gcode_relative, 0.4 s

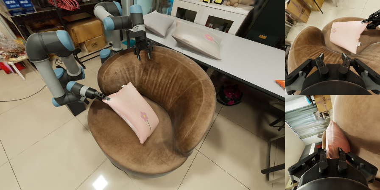R 554 -143 551, 91 40 -13, -24 24 -94, 36. L 606 160 778, 50 -21 -84, -83 -41 -39, 66. Camera 1063 -428 1229, -40 53 -74, 75 66 6

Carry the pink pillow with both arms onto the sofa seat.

T1 G91 G1 X-28.1 Y-12.6 Z-36.5 A3.5 B-6.8 C-2.7 S1.5
T2 G91 G1 X0.0 Y0.3 Z0.2 A0.0 B0.0 C0.0 S65.9
